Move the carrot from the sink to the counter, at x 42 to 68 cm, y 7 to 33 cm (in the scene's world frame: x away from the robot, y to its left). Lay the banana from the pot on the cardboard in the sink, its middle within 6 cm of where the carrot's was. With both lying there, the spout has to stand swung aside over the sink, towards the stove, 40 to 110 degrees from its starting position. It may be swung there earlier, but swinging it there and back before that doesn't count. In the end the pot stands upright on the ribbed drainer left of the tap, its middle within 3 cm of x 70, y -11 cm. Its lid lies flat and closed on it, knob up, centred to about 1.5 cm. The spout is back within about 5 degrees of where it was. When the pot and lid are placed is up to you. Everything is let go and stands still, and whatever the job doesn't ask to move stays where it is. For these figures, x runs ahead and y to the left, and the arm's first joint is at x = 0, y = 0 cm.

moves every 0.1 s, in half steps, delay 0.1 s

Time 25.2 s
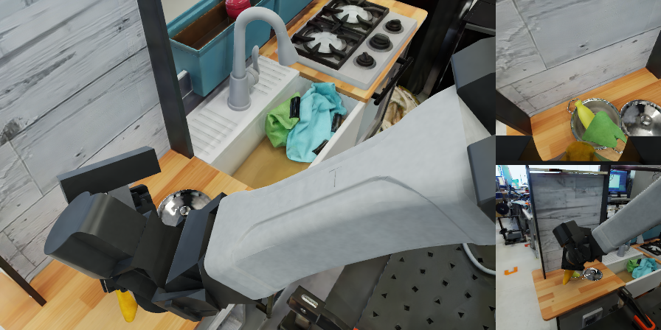C552 R458624311448557563582514555028

R425536442499466511500
R421544444499464513500
R418542450498466515500
R419538457499468518500
R440522468498476515500
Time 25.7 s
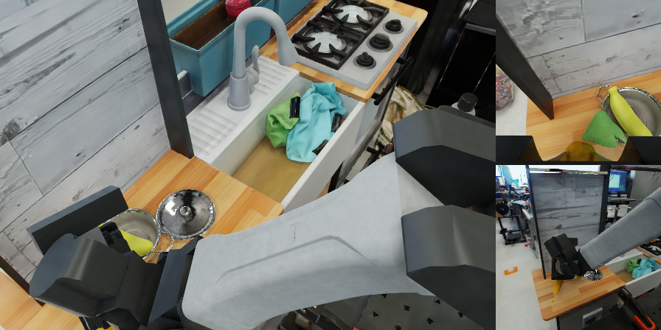C552 R449635303438558553571515568028

R451518477499482513500
R456514484499486513500
R454516488500486516500
R463518488499488513500
R471520491500492512500
